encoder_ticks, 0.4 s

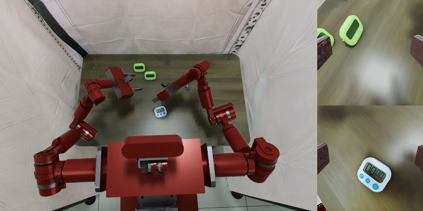R joints 147 -100 -105 -74 40 116 -1, 381 -32 126, 0 50 -87, 66 -65 -37, 88. L joints -118 -93 132 -118 -26 95 7, 455 90 160, 35 -59 -73, -89 -44 -6, 82. Camera -16 -18 1202, 30 0 -95, -4 -100 -1
3722,905,857,1204,2498,3362,2033,88,702,993,3545,708,1749,3131,2123,82

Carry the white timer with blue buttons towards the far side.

3758,871,784,1234,2453,3389,2165,88,714,1038,3402,756,1558,3034,2263,82
